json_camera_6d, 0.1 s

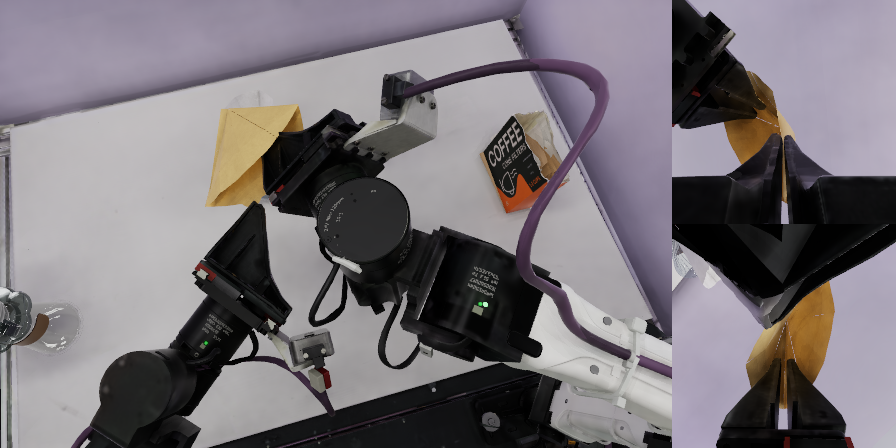R -61 -84 430, -42 -80 44, -64 -9 -77, 5. L -80 -7 452, 58 -80 18, -11 14 98, 1. Camera 781, 0 -32 -95
{"right": {"position": [-0.061, -0.084, 0.430], "rotation": [-0.650, 0.597, 0.470, -0.635, -0.088, -0.767], "gripper": 0.005}, "left": {"position": [-0.080, -0.007, 0.452], "rotation": [0.808, 0.589, 0.003, -0.109, 0.145, 0.983], "gripper": 0.001}}

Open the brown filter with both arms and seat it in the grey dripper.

{"right": {"position": [-0.061, -0.084, 0.429], "rotation": [-0.651, 0.596, 0.470, -0.635, -0.088, -0.767], "gripper": 0.022}, "left": {"position": [-0.080, -0.007, 0.452], "rotation": [0.808, 0.589, 0.003, -0.109, 0.144, 0.984], "gripper": 0.000}}
